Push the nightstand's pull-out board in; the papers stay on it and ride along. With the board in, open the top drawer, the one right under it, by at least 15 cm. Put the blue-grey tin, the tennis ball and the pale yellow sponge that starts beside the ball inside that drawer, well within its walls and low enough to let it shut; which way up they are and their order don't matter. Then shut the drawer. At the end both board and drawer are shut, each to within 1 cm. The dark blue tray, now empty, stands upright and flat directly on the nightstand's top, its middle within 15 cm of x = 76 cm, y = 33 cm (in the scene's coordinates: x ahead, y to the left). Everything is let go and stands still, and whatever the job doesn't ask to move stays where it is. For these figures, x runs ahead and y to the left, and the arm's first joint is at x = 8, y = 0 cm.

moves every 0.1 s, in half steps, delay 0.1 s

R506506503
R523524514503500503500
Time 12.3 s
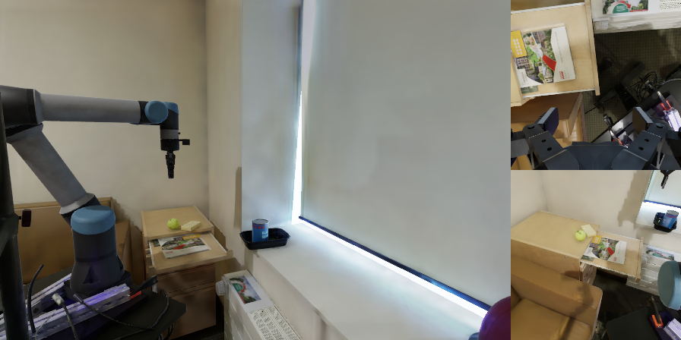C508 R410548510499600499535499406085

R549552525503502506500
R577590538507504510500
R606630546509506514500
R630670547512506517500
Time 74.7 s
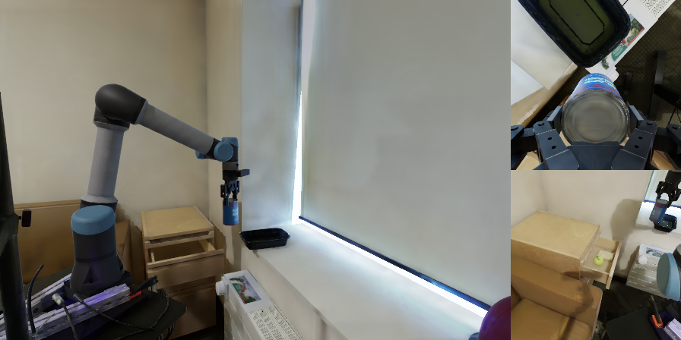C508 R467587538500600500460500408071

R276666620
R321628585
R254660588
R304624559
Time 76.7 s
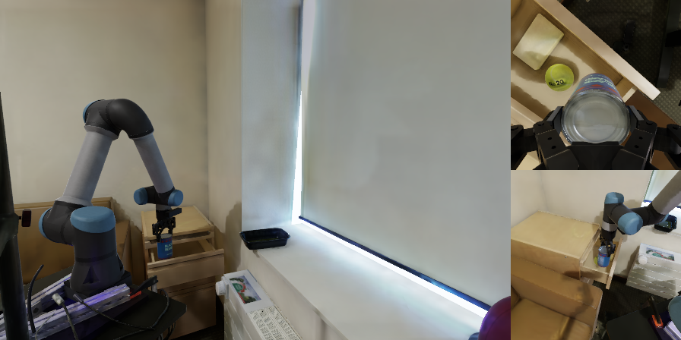C508 R383636555499600500460499408071

hold
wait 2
R501510501
R501522501
R501534501
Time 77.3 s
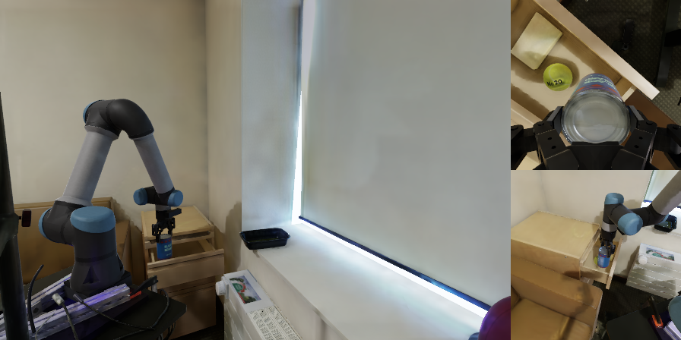C508 R383637554499600499460499408071

R501542501
R503546500
R503548500
R503550500
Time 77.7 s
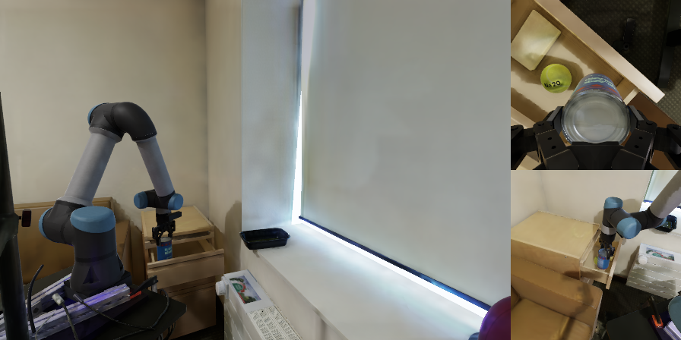C508 R383642555499600500460499408071

R503550500
R503538500
R503538500
R501538501
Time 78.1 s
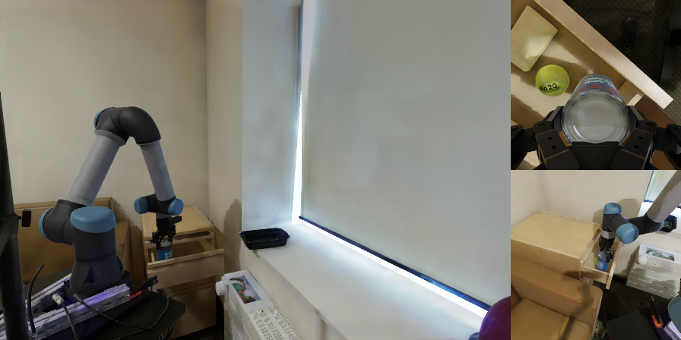C508 R383648554499600499460499408071

R501542501
R501546501
R503548503
R503548503
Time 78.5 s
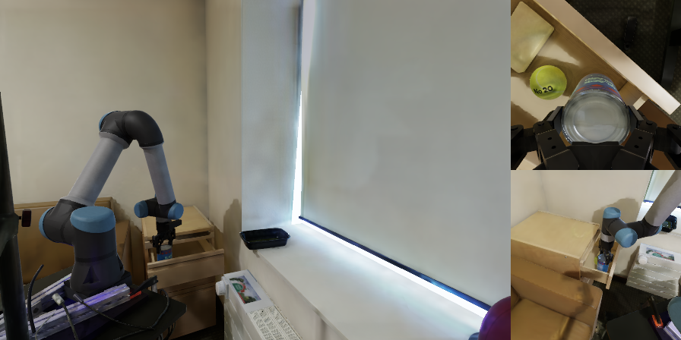C508 R383653554499600499460499408071

R503548503
R503548503
R503538503
R504532504
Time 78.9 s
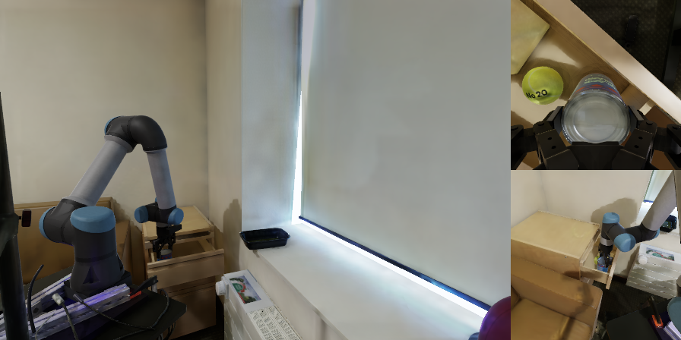C508 R383659554499600499460499408071

R504526504
R503520506
R503516506
R504510504501500499515
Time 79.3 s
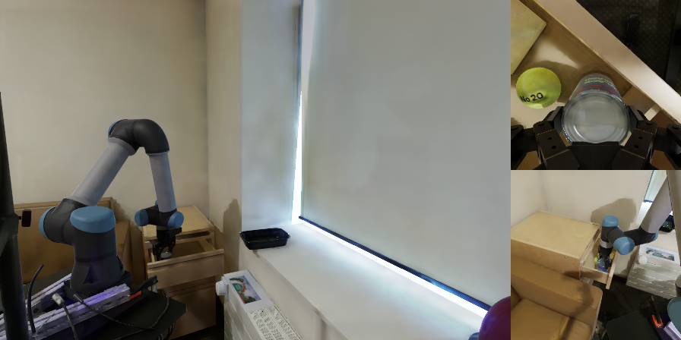C508 R383662554499600499460499408071

R504506504501500499515
R504502504501500499515
R503500503501500499515
R503500503501500499515
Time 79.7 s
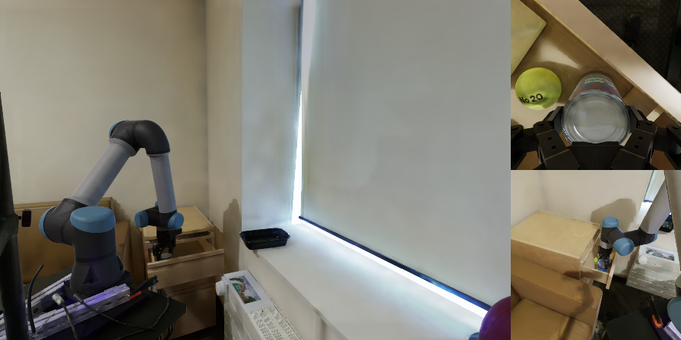C508 R383662554499600500460499408077

hold
hold
hold
hold
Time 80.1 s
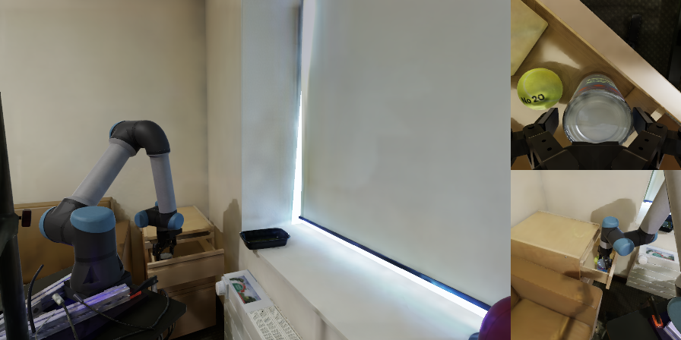C508 R383662555500600500460500408085

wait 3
R499484499
R499468499
R507442493501506504500
R514422486503514506500
R529418473509528511500
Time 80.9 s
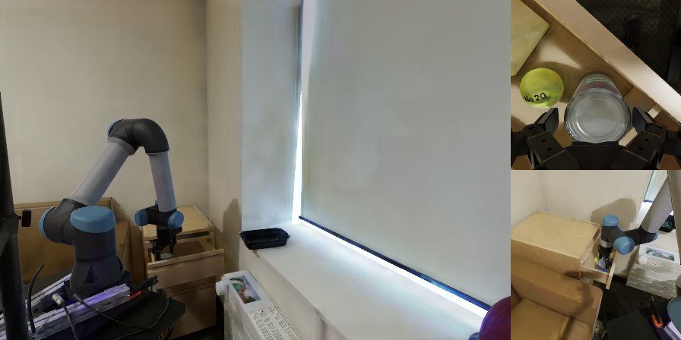C508 R384658554499600500459500409085

R542422460513540515500
R553428451519548518500
R560434444520554519500
R563436441522558521500
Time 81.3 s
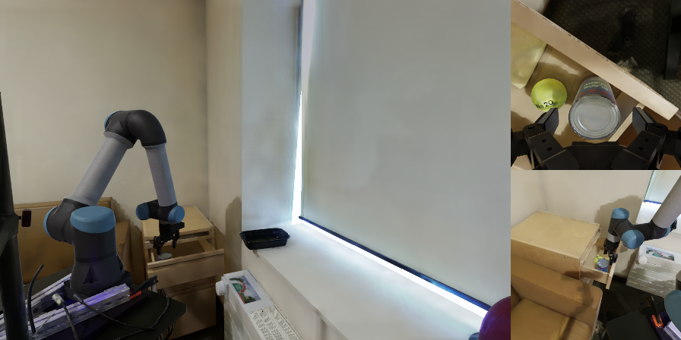C508 R389650549493600506445501417085

R564438439522560521500
R565438441523560522500
R565438441523560522500
R561442445522556521500
